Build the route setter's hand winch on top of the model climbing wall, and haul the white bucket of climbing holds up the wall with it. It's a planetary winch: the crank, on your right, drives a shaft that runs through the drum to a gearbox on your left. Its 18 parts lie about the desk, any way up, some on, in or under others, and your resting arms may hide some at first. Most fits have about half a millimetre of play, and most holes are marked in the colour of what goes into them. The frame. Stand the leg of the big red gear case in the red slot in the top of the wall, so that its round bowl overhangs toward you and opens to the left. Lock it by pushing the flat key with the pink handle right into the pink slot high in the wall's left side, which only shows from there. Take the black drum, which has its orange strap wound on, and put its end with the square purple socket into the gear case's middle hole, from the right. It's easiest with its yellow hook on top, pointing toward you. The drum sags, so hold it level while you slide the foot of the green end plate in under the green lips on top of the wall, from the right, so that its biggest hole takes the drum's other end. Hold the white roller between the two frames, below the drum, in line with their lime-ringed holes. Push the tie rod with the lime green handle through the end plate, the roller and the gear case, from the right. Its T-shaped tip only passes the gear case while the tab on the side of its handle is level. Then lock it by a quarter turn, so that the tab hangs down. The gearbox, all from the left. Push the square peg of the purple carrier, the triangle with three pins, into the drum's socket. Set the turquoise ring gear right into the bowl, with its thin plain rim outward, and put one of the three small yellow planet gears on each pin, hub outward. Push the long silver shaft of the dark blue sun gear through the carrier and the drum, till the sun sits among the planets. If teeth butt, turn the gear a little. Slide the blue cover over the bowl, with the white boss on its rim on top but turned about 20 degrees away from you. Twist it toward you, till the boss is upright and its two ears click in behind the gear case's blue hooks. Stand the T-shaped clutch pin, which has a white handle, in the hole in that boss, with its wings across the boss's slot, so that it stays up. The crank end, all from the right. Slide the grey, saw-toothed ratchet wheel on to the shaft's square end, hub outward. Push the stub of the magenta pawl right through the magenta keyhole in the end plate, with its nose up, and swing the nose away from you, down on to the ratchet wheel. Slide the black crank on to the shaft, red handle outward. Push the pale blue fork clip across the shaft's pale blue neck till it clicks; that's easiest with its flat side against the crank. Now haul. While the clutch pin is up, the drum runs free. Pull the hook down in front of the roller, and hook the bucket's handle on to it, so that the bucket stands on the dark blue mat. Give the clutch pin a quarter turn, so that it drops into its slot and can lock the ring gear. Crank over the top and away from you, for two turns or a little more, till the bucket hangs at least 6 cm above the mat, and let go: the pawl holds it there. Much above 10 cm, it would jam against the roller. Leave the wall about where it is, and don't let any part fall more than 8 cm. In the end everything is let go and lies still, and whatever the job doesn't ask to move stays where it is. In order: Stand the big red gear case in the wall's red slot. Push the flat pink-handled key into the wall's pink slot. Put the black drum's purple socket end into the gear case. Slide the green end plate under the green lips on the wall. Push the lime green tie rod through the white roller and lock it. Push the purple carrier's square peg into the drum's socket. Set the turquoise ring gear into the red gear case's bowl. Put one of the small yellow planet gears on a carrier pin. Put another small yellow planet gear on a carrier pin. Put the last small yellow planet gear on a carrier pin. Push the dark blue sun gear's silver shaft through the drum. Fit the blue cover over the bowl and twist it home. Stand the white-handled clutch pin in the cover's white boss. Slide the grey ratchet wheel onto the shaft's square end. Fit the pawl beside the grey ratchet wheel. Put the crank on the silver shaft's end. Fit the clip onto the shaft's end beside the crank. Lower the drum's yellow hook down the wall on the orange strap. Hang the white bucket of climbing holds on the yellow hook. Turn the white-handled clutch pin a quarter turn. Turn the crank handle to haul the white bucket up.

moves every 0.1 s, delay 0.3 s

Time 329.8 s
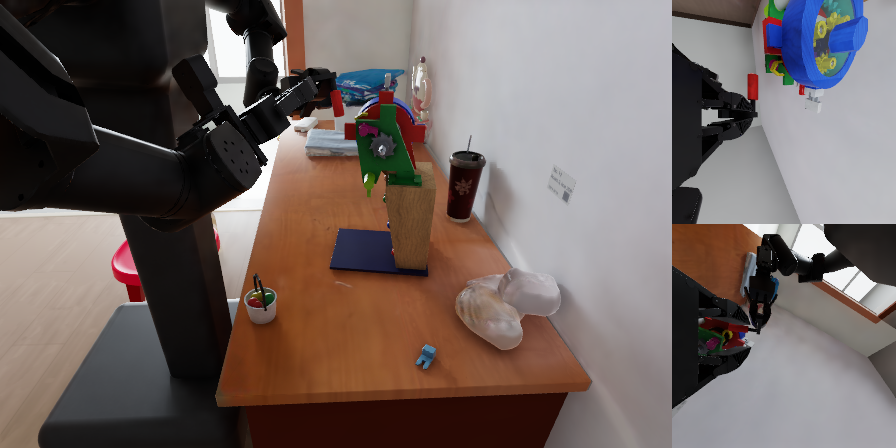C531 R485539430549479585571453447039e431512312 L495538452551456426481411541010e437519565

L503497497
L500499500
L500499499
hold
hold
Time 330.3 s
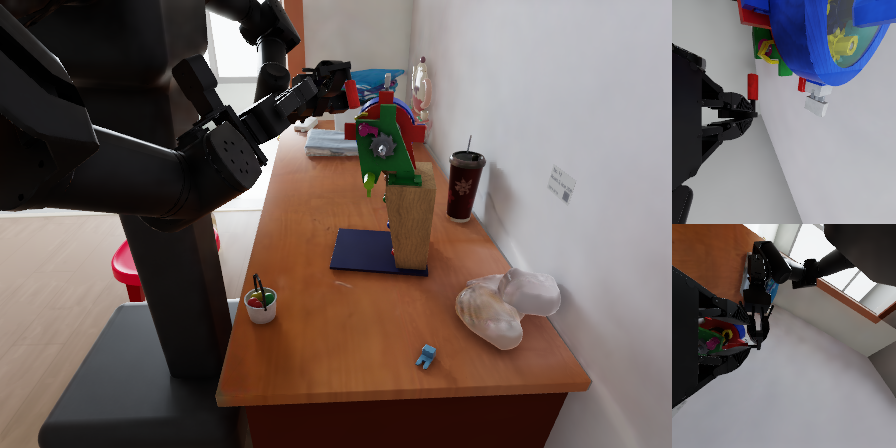C531 R485539430549479585571453447039e431512312 L500534446550448431479415549010e446524559

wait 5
R503499505499501500500
R506497511
R508493517
R509493519500501499500
R509493518
R508493516500501500500
R508494515
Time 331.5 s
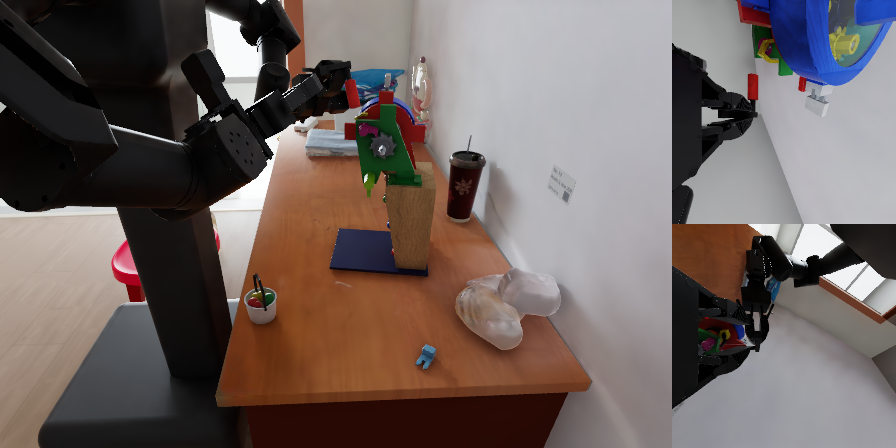C531 R488539435550481584570452447039e433514313 L500533445550448431479415549010e446524559

R507494514
R506495511
R505496509
R503498505
R501498502
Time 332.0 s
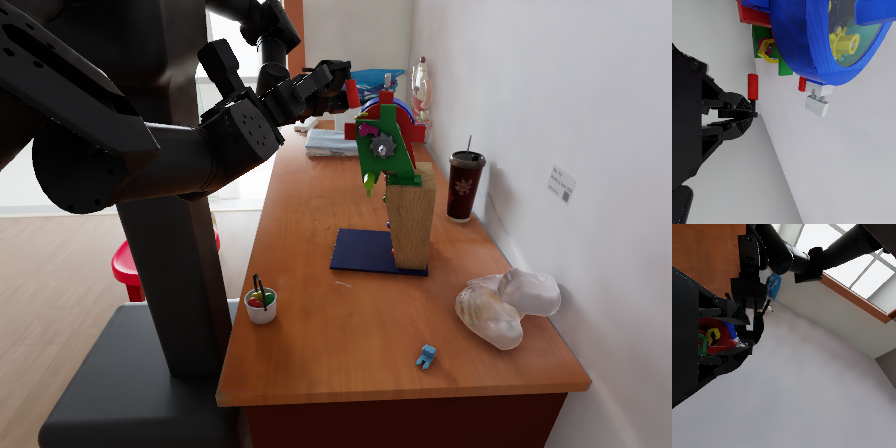C531 R492537442551481584569452447039e437519316 L500533445550448431479415549010e446524559

hold
hold
R501500500500500500494
R501500500500500500494
R500500500500500500487
R500500500500500500487
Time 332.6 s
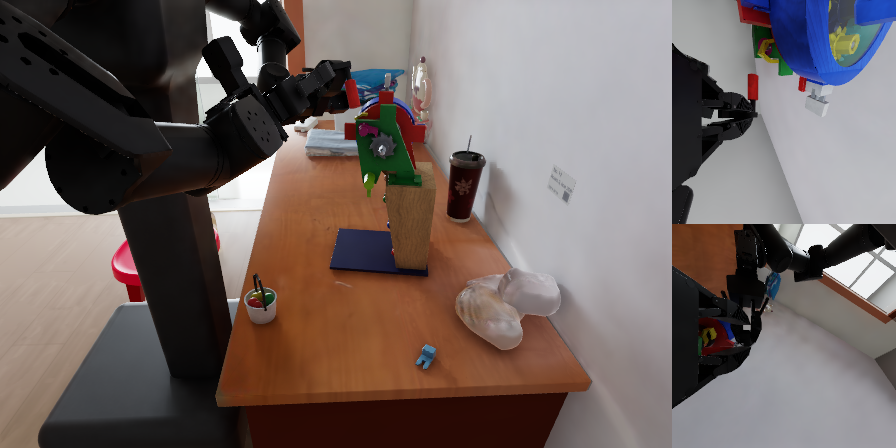C531 R492536444551481584569452447039e438520317 L500533445550448431479415549010e446524559

R500500500500500500487
R500500500500500500487
R499500500500500500487
R499500500500500500494
R500500500500500500494
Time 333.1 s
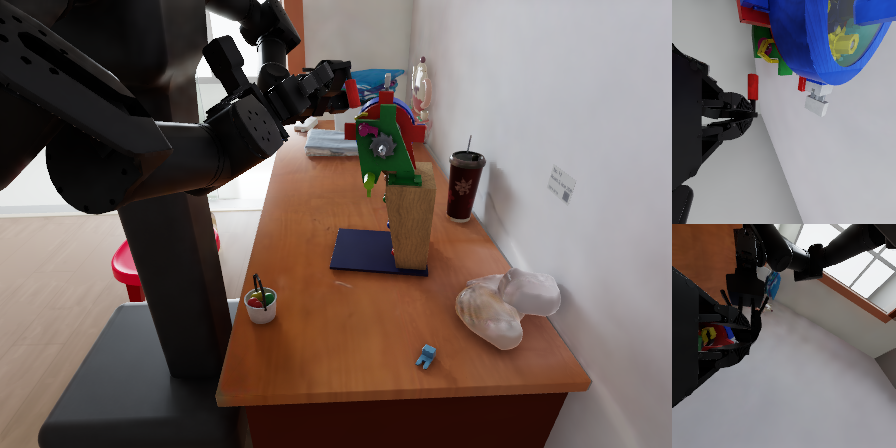C531 R493536444551481584569452446025e438520317 L500533445550447431479416549010e446524559

R500500500500500500494
R500500500500500500504
R500500500
hold
L500500500500500500516
L500500500500500500516
L500499500500500500513
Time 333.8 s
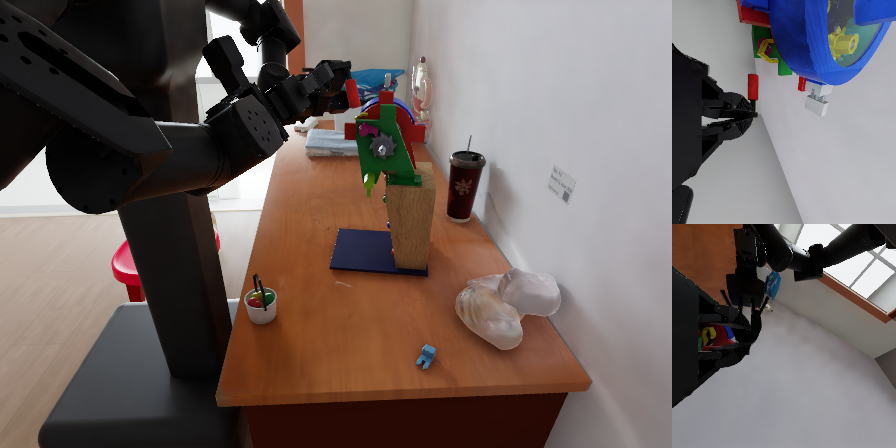C531 R493536444551481584569452446025e438520317 L500533445550447431479415549010e446524559

L500499500500500500506
hold
hold
hold
hold
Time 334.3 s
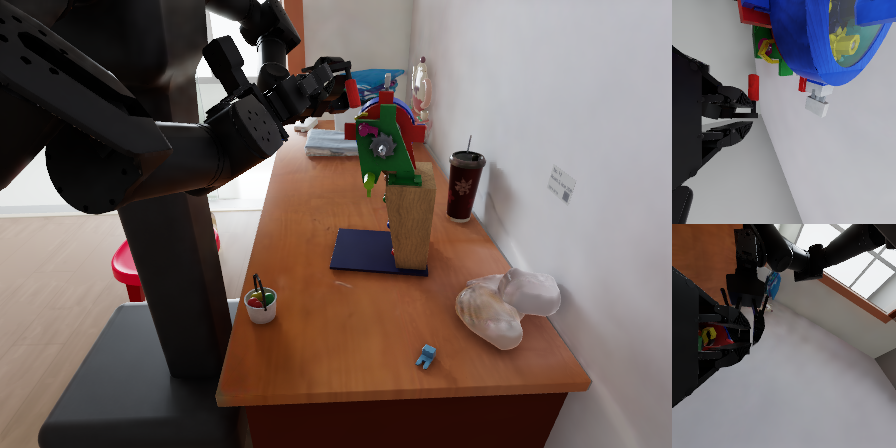C531 R493536444551481584569452446024e438520317 L500534445550448431479415549025e446524559

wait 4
L496505507
L491510513
L488521522505499498500
L487528529510497495500
R504506496496503497500 L493532533519495489500
R508511491491507494500 L497533532525494485500
R514518484485511491500 L503530531527493483500
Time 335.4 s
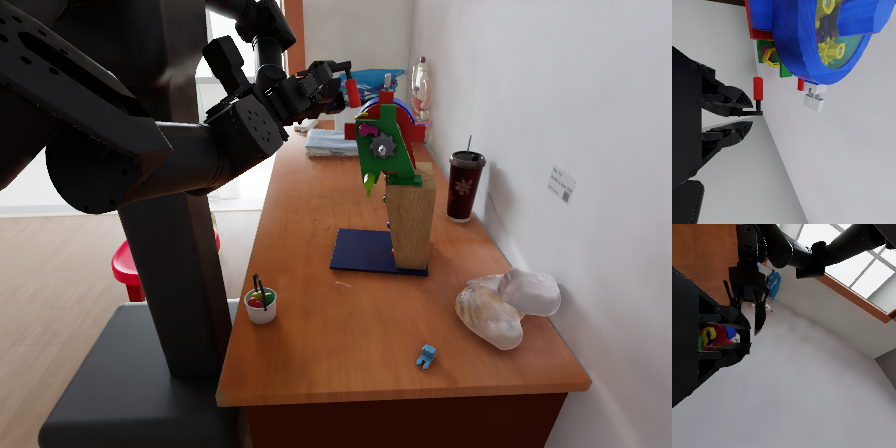C531 R493536444551481584569452446024e438520317 L496537452548448429475414545025e442522562

R517523480482514488500 L504527528526493483500
R520527476479517487500 L506526528526493483500
R520530475477518487500 L505526528527493483500
R520530475477518486500 L505526528527493482500
R520531476477518486500 L505526528526493483500
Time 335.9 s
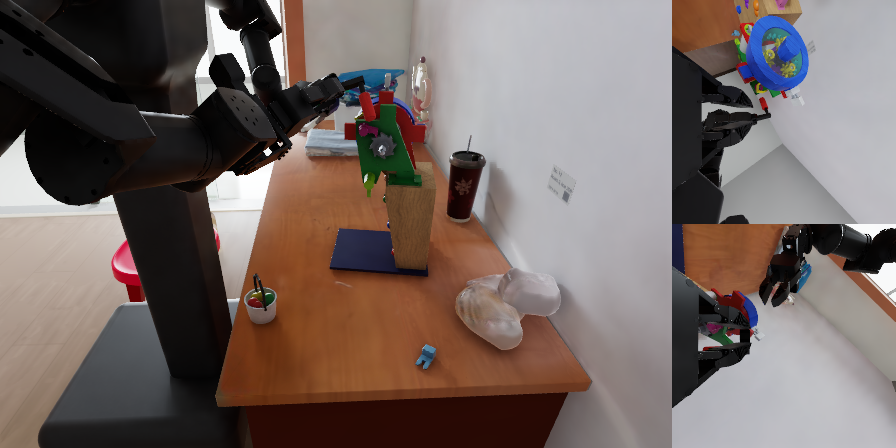C531 R501546435566492574546425451024e436519316 L496553467544473414444417498025e430514569

R520531476477518486500 L506526528526493483500
R520531476477517487500 L505526529526493483500
R518532480479516489500 L505526529526493483500
R516529485481515490500 L505526529527493483500
R510521497487510494500 L504523526524494485500
